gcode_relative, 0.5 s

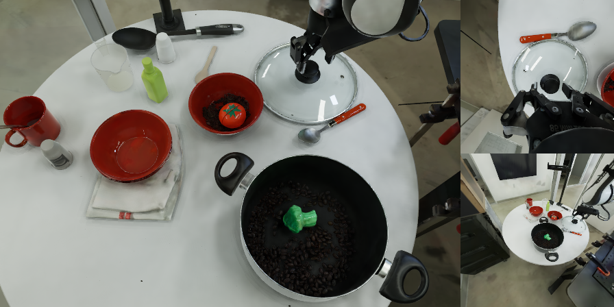R 437 -242 69, -1 0 -100, 90 44 -1, 66. Camera 580 302 667, 5 -46 -89, -100 -7 -2

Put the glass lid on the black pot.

G91 G1 X-0.1 Y-0.7 Z-2.7 A0.0 B0.0 C0.0 S66.3
